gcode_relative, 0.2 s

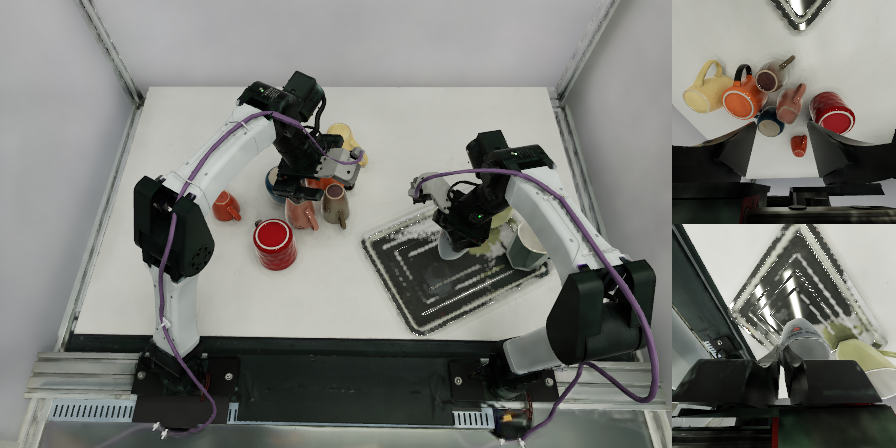R 232 -214 133, 1 41 -91, 94 -31 -13, 7. L 360 79 155, 1 -35 -94, -94 31 -12, 84. Camera -182 -6 940, 49 3 -87, 2 -100 -2

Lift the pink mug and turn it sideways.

T1 G91 G1 X3.4 Y-9.3 Z-5.6 A-2.5 B-1.4 C2.3 S0.0
T2 G91 G1 X5.7 Y7.2 Z-2.2 A3.9 B0.6 C-2.1 S83.1
